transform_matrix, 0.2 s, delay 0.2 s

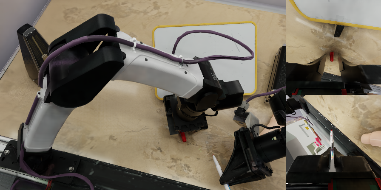R 58 -146 89, -31 69 -65, 10 -66 -74, 9. L 181 -32 16, 22 13 -97, 42 -91 -2, 45. Camera -137 4 696, 50 12 -86, 25 -97 1
right matrix: 0.945 0.098 -0.312 0.058 0.297 -0.660 0.690 -0.146 -0.138 -0.745 -0.653 0.089; gripper: 0.009
left matrix: 0.878 0.424 0.223 0.181 0.406 -0.905 0.126 -0.032 0.256 -0.020 -0.967 0.016; gripper: 0.045

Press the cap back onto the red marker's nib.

right matrix: 0.945 0.097 -0.312 0.058 0.296 -0.661 0.690 -0.146 -0.140 -0.744 -0.653 0.089; gripper: 0.000
left matrix: 0.877 0.425 0.225 0.181 0.407 -0.905 0.123 -0.034 0.256 -0.016 -0.967 0.013; gripper: 0.000
